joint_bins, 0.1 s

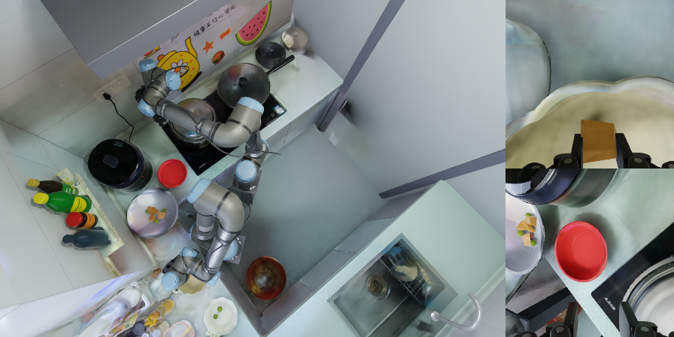R joints -103 -98 -81 -103 117 -23, 483 -332 349, -6 47 -88, 11 -87 -47, 40. L joints -15 -67 -153 -49 91 102, 186 402 48, -1 0 -100, -47 -88 0, 30. Camera -124 130 1582, 6 -26 -96, -97 -24 0

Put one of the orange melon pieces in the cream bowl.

128 128 128 128 128 128 117 128 128 128 128 128 128 110
